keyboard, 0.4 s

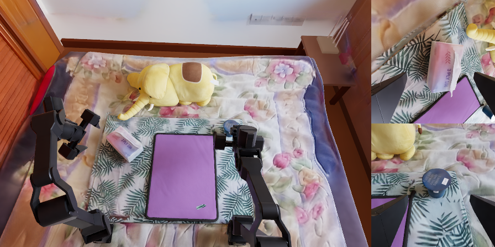R 216 812 456, 3 60 80, 100 1 -5, 82. L -360 769 421, 21 92 34, 52 -40 76, 86. Camera 954, 1 84 54, 100 -1 0

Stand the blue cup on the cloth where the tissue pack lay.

esc
